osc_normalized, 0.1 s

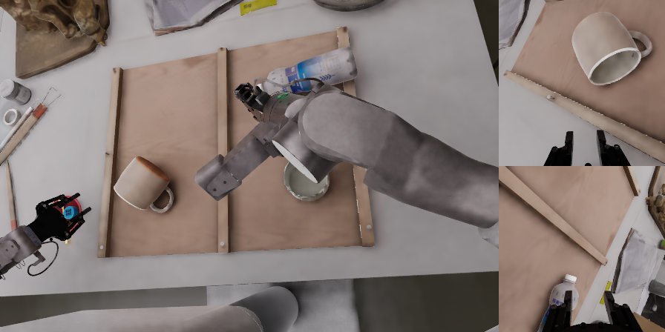R 387 -97 160, 51 43 -74, 60 44 67, 40. L 270 305 70, 62 -46 -63, -79 -39 -48, 29. Camera 131 -218 706, 26 22 -94, -6 -97 -25

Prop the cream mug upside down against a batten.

[-0.068, 0.100, 0.076, 0.064, -0.017, 0.166, -0.13, 0.006, -0.072, 0.015, -0.119, -0.143, 0.004, 0.18]
